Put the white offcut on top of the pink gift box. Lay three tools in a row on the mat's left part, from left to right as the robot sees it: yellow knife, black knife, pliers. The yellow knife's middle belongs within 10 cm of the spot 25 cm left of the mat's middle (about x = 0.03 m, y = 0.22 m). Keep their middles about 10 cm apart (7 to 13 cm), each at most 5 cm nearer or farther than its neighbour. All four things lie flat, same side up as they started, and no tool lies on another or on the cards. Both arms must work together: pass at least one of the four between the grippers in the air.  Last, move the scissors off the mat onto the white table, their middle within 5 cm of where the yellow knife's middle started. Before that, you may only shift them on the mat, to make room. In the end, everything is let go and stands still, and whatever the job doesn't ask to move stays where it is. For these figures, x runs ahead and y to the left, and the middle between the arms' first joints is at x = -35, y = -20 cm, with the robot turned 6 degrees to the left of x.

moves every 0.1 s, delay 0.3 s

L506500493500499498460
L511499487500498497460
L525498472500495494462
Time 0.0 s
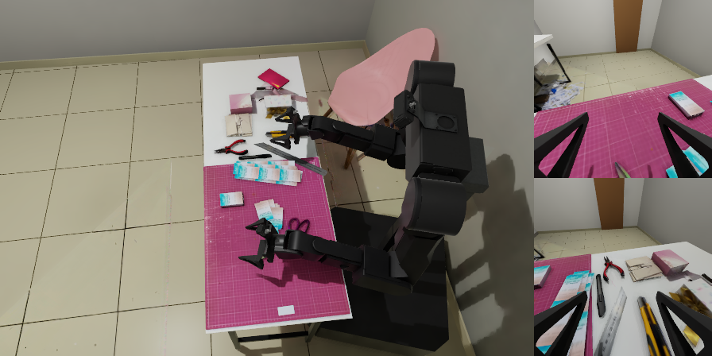C557 R506778482408534519520498598099e626778468 L481778369407533517518500598099e599778336

L536499459500494491483
L544496449499492490500
L544493445499491490500
L543494449500492490500
L542498449498492489500
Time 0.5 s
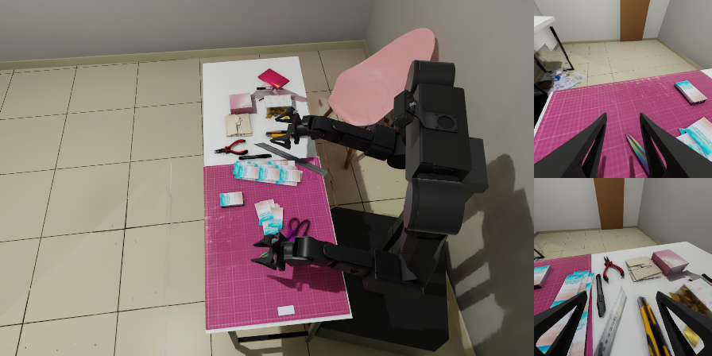C557 R506778482408534519520498598099e626778468 L494780356413548509510498600047e608776332

L538509455498492489500
L534518461499492489500
L528529469499493488500
L524534471499493489500
L517530479499495491500
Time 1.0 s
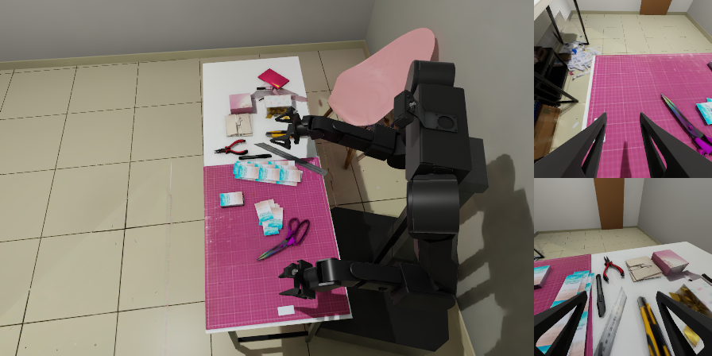C557 R506778482408534519520498598099e626778468 L513784333424565497494497600047e624770323

L514523484500496493500
L507511492500498496500
L504505495
L503502498
L502501498
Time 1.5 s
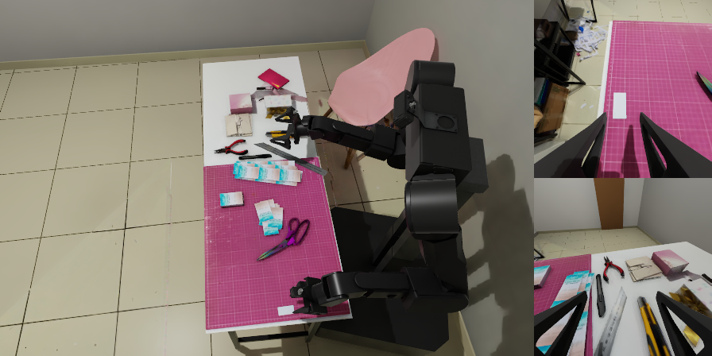C557 R506778482408534519520498598099e626778468 L520795325434574491486500599047e630767322

L502501498
L502501498
L502501498
hold
hold
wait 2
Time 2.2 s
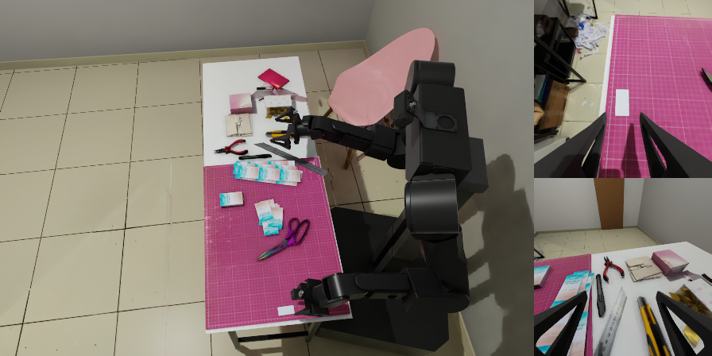C557 R506778482408534519520498598099e626778468 L521795324434575491486500599047e630767322

L498502500500501500496
L495504500
L494506500
L493506502
L491504503
L489502503
L488502504
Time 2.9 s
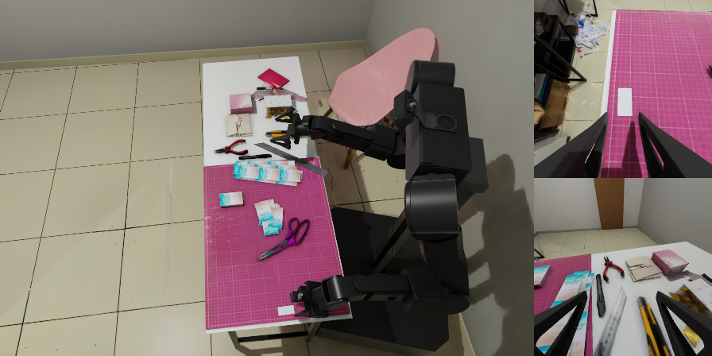C557 R506778482408534519520498598099e626778468 L521798323435576490486501599043e630767321

L489503504
L490504504
L490504504
L490501505
L492501505
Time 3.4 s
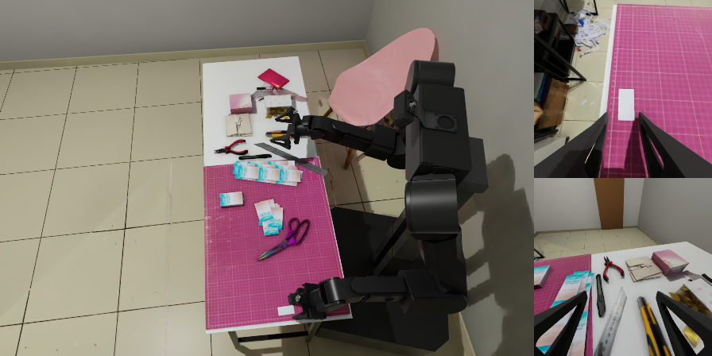C557 R506778482408534519520498598099e626778468 L520801323436576490485500599043e628767321

L492502505
L493502505
L500500500500500500500
hold
hold
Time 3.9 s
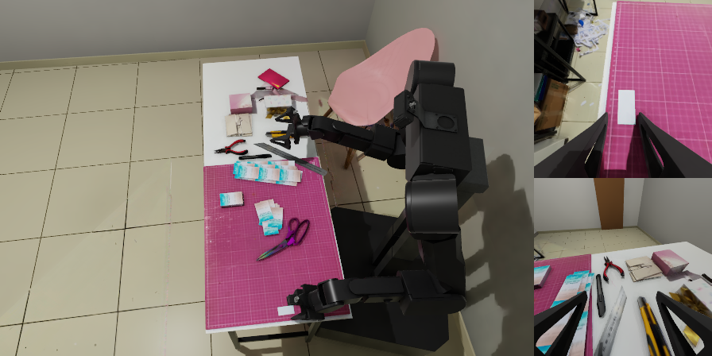C557 R506778482408534519520498598099e626778468 L518803323435575490486500599043e628768321

L499500502
L499501502
L498503502
L499502501500500500474
L499503501500500500474
L499502501500500500486
L499503502500500500494
L500503502500500500494
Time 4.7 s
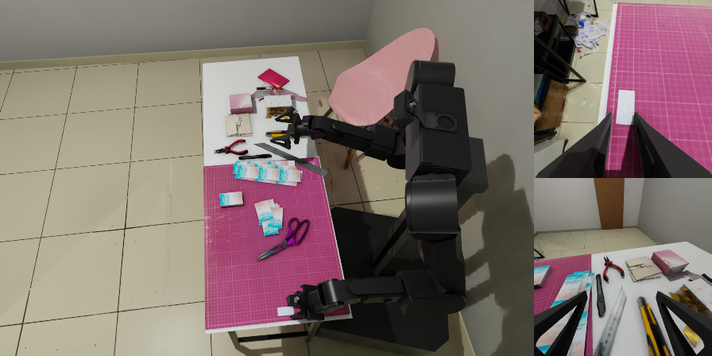C557 R506778482408534519520498598099e626778468 L518803322434575490485500599024e628768321

L500503502500500499494
L500502502500500499504
L500502501
L500502501
L500502501
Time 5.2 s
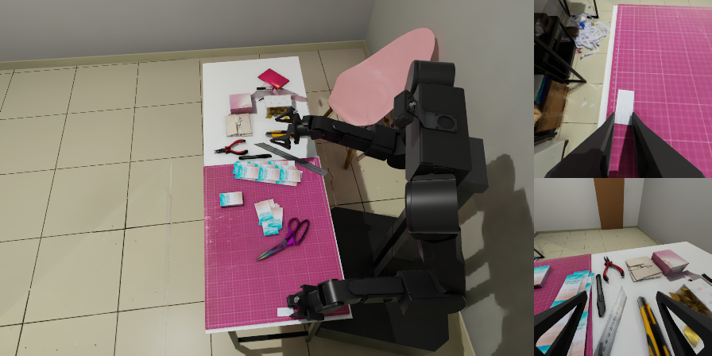C557 R506778482408534519520498598099e626778468 L518803322434574490486501599025e628768321

L500502502
L500502502
L500502501
L500502501
R500499496502497500460 L500496502501501500500
R501498492503494500460 L500491503500502500500
R502496484507488500460 L498474511499510504500
R503493479511483500480 L495458519498518508500
R506493474512480500500 L493452534495526512500
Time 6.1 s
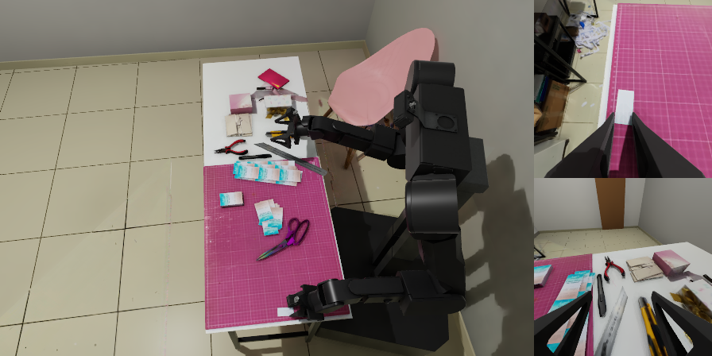C557 R506778481407534517516496599065e626777470 L519803322435575490486501599025e627767319

R506494473513479500500 L491455548494531514500
R506494471513478500500 L493467564495533513500
R505493471513478500500 L493473567495533513500
R504491472513478500500 L491476571495534513500
R501486473513478502500 L485472570495534514500
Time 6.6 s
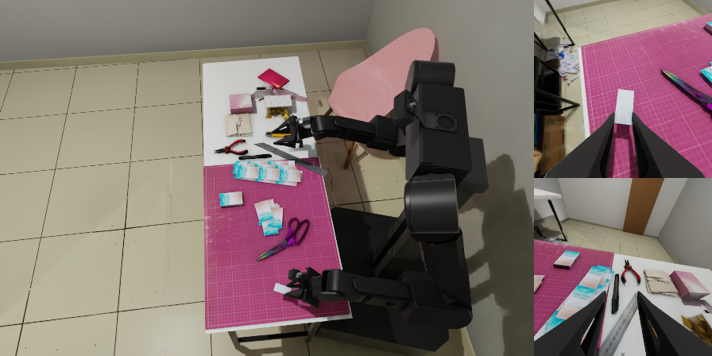C557 R507775468406533491482477596044e627773483 L515787341426564517530509595025e623763309

R500484473512478502500 L484471569496534515500
R501486473512478502500 L486474569496533514500
R501487472512479502500 L487480568495532513500
R501488473513479501500 L486483569496533514500
R502488472512478502500 L486486568496533513500
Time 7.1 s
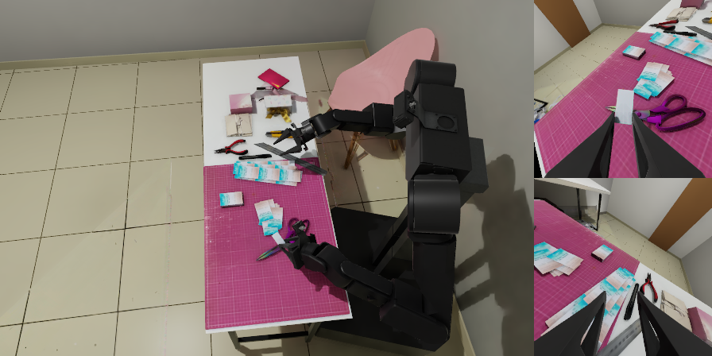C557 R509772453416539463448459575044e621767497 L511778376436553555575527561024e602763303

R501487473512478502500 L486490567494532512500
R502490475512480501500 L486491564495530512500
R501490475511481501500 L488490564497529511500
R501493483508486501500 L492492550498521508500
R499496490506491500500 L493493535499514505500
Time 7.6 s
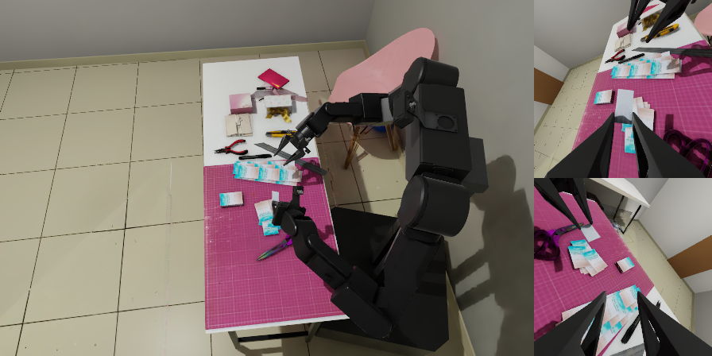C557 R511768438433548443426446541044e607762505 L506773409465549580587549507024e569763309

R500501498503496499500 L498496516500507502500
R498501501 L498496508
R499501503 L500494505
R499501503 L501493505
R499501503 L501493505
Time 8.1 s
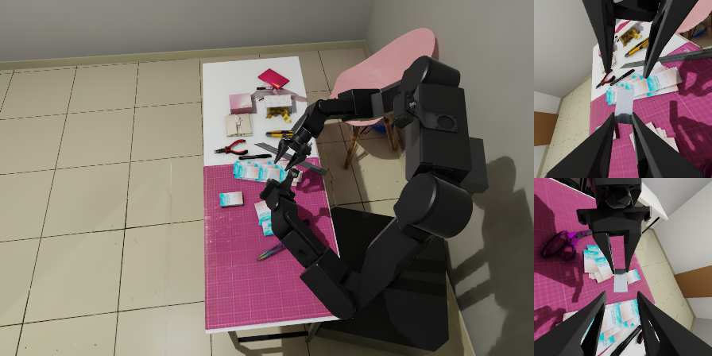C557 R512765432442552438422443525044e597758508 L504773422480550584583555487024e551760318

R499501503 L501493505
R499501503 L501493505
L500495503
L500497501
L500498501
hold
